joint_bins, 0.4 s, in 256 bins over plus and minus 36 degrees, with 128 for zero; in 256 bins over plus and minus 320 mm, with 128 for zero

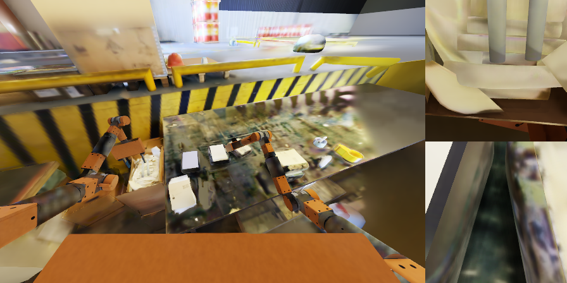R joints 141 -91 -104 -66 18 80 -10, 670 -130 93, 55 27 -79, 43 -90 0, 88. L joints -137 -73 102 -61 -28 118 -28, 544 508 85, -21 -11 -97, 39 -92 2, 87. Torso joints 137. Base. Camera 59 -1 703, 74 1 -67, 0 -100 -2

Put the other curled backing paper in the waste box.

done
